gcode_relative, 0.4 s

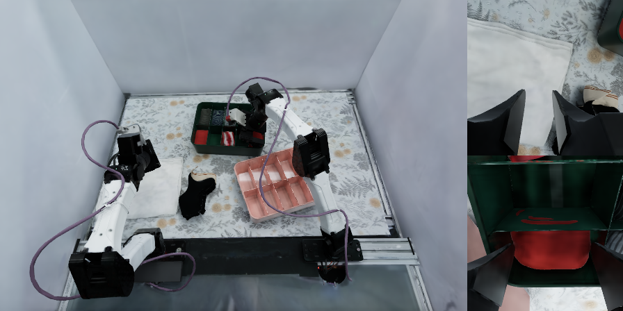R 448 -54 75, 5 35 -93, 100 -7 2, 88. L 280 328 173, 71 13 -69, 30 -95 12, 33. Camera -174 8 967, 51 3 -86, 0 -100 -3

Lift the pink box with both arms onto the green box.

T1 G91 G1 X-1.6 Y-9.6 Z57.4 A0.9 B-7.2 C-2.6 S88.6
T2 G91 G1 X0.0 Y0.0 Z0.0 A0.0 B0.0 C0.0 S32.3
